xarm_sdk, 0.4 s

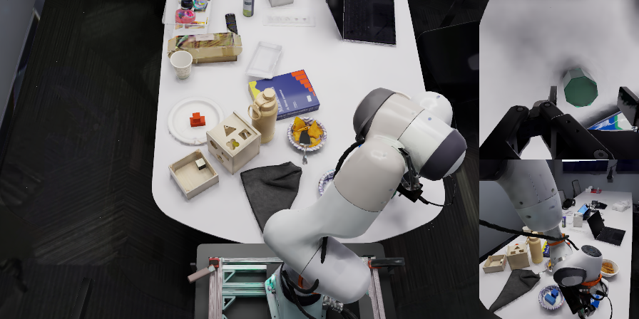R 340 -366 70, -4 3 -100, 67 74 0, 64. Camera -234 173 1378, 46 -1 -89, 0 -100 1
arm.set_servo_cartesian([339.9, -365.8, 69.8, 180.0, -2.9, 138.1])
arm.set_gripper_position(625)

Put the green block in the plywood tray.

arm.set_servo_cartesian([340.8, -366.8, 67.6, 179.9, -3.1, 138.4])
arm.set_gripper_position(621)
